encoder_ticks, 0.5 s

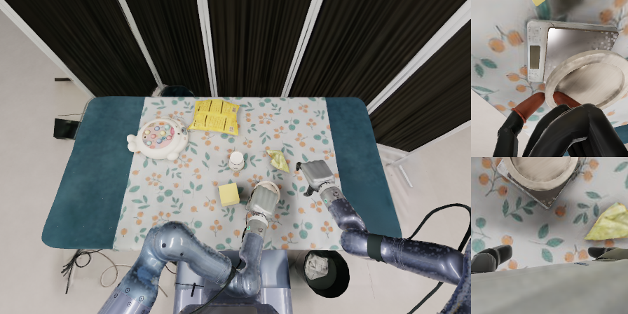R joints 56 -58 4 -111 -23 49 -43, 428 -258 128, -5 25 -97, 98 19 0, 84, tips -14 72 140, -22 145 144, -27 74 91, -40 77 73, -56 76 66. L joints -103 -116 -25 -86 -11 85 70, 347 -119 80, -3 -36 -93, 94 -34 10, 9, tips 21 89 122, 46 101 148, 35 73 86, 44 77 67, 58 79 57. Camera 218 -13 847, 39 0 -92, 1 -100 0
2681,1387,2091,789,1786,2607,1559,84,-14,72,140,-22,145,144,-27,74,91,-40,77,73,-56,76,66,872,726,1762,1075,1922,3013,2843,9,21,89,122,46,101,148,35,73,86,44,77,67,58,79,57

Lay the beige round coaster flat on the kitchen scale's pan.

2681,1387,2091,789,1786,2607,1559,82,-14,71,141,-22,145,144,-27,74,91,-40,77,73,-56,76,66,850,686,1809,1145,1923,2983,2792,0,21,89,122,46,101,148,35,73,86,44,77,67,58,79,57
